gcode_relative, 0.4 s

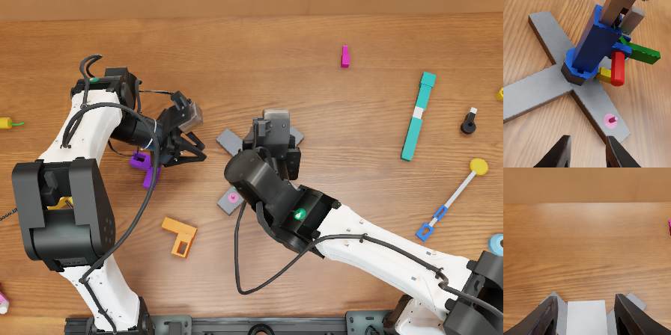R 340 3 207, 89 6 -45, 5 -100 -4, 40. L 338 131 129, -9 -79 -61, -92 -16 35, 25. Camera 21 36 913, 34 -1 -94, -2 -100 0

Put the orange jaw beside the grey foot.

T1 G91 G1 X-0.3 Y0.8 Z0.4 A0.0 B0.1 C0.1 S40.7
T2 G91 G1 X0.0 Y0.0 Z0.0 A0.0 B0.0 C0.0 S23.9
